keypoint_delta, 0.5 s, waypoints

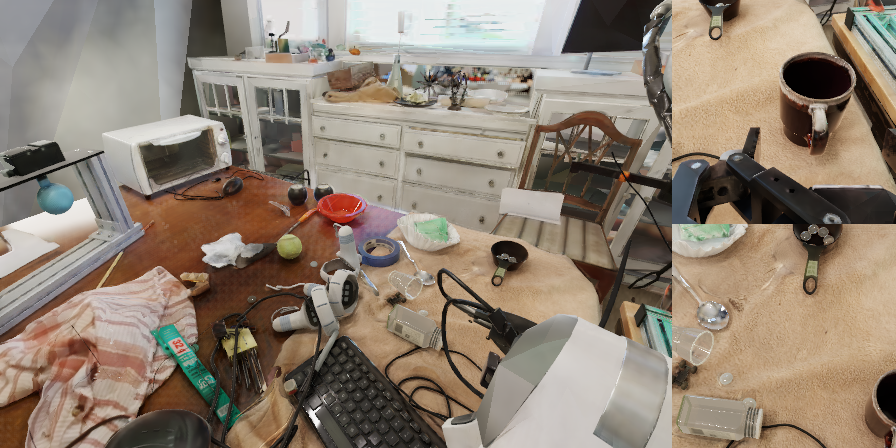R 290 416 268, 57 46 67, 76 0 -65, 88. Camera 514, 0 52 85, 100 1 0

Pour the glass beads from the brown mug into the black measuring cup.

R541321541477558465470557470
